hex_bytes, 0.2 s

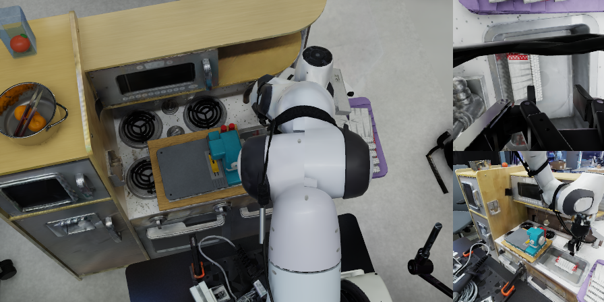R 209 1346 701, 2 100 -1, 13 -1 -99, 42. Camera 1462, 0 91 42, 100 0 0

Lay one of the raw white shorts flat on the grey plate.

C1A8A588B80080080081C
